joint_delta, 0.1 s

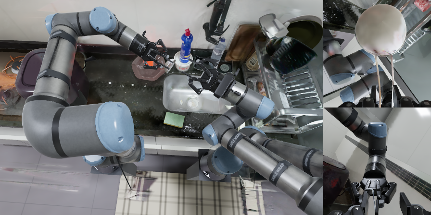R joints -50 -59 -154 36 112 -32, 293 -82 450, 48 88 7, 72 -43 54, 48. L joints -80 -86 -100 -136 37 3, 350 -12 384, -32 -87 -37, 68 -49 55, 26. Camera -125 -11 1005, 40 2 -91, 6 -100 0

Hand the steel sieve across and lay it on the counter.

R500500500500500500499 L495501430655583488474
